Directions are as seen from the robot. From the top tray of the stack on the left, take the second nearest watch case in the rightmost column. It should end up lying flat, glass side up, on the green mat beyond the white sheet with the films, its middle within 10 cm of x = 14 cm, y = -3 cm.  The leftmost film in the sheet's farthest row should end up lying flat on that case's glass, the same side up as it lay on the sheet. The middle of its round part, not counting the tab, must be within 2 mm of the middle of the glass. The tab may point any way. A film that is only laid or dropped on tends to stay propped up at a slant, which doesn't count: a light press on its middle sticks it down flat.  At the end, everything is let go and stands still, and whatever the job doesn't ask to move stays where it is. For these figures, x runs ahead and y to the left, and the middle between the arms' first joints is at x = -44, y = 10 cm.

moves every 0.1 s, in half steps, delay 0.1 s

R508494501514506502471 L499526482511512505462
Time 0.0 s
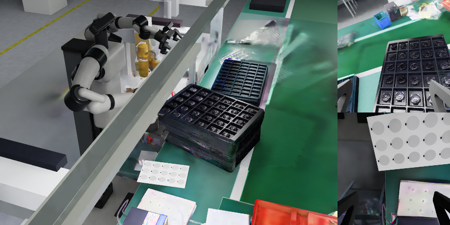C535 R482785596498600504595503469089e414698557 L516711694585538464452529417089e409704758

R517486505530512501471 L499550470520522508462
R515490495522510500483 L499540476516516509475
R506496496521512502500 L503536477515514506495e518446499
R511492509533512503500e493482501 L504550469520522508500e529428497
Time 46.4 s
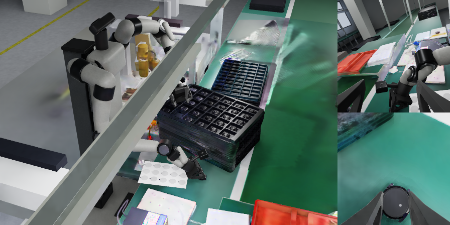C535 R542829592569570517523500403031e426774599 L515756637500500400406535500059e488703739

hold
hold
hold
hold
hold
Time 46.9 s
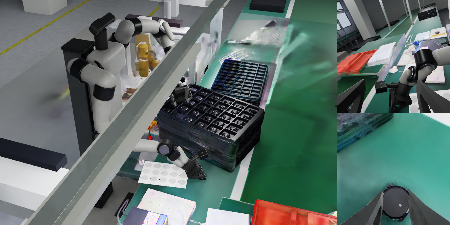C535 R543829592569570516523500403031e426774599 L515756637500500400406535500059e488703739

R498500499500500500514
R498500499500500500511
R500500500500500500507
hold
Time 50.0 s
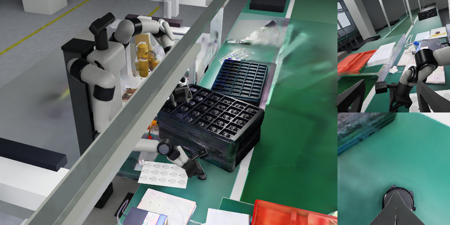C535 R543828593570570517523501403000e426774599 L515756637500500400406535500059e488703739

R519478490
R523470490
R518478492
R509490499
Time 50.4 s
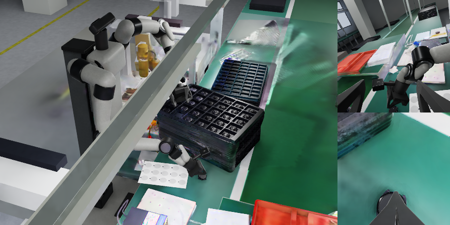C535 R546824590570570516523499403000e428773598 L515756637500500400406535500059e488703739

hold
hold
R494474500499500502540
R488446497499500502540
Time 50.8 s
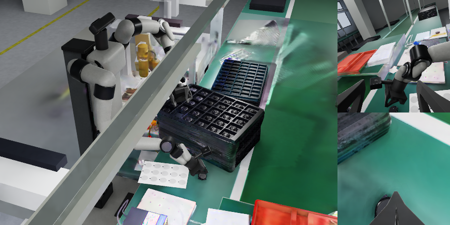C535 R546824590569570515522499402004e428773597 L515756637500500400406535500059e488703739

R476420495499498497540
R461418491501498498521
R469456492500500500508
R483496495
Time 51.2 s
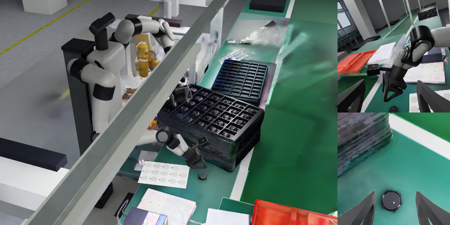C535 R542809589570569515522499403048e424773595 L515756637500500400406535500059e488703739

R492510503
R495506502
R497504503
R497504503
R497504503
hold
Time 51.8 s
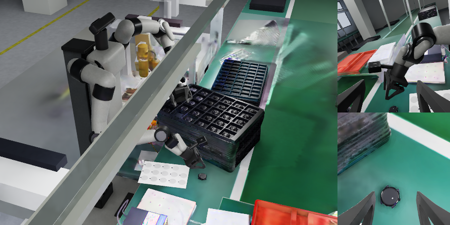C535 R540809589570570515522499402049e423773594 L515756637500500400406535500059e488703739

hold
hold
hold
hold
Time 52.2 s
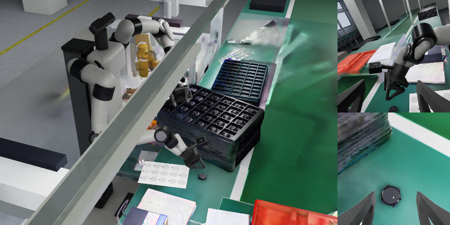C535 R540809589570570515522499402049e423773594 L515756637500500400406535500059e488703739

hold
hold
hold
hold
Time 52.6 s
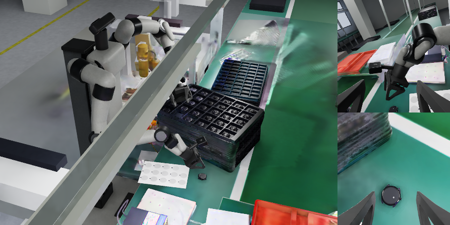C535 R540809589570570515522499402049e423773594 L515756637500500400406535500059e488703739

hold
hold
hold
hold
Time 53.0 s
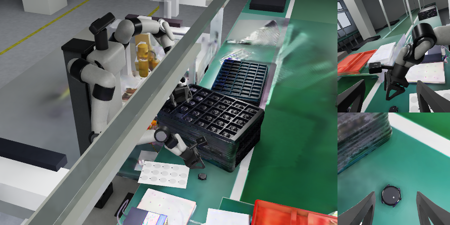C535 R540809589570570515522499403049e423773594 L515756637500500400406535500059e488703739

hold
hold
hold
hold
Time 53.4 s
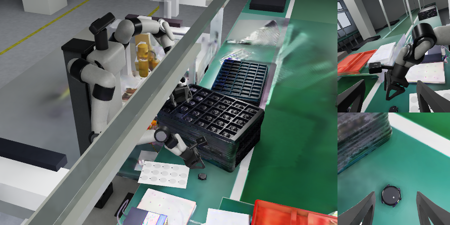C535 R540809589570570515522499403049e423773594 L515756637500500400406535500059e488703739

done
